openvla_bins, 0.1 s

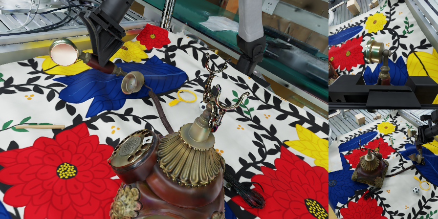R -156 -122 567, -57 82 4, -53 -40 75, 32. Camera 369, 22 -77 -60

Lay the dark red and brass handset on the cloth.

127 128 129 129 128 128 0
